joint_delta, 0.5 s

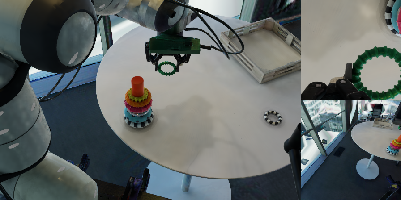R joints -14 1 -3 -128 1 130 -31, 512 -142 207, 2 2 -100, -24 97 1, 63. Camera -210 -283 881, 64 17 -75, 27 -96 0

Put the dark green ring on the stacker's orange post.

R522402531409481483579459
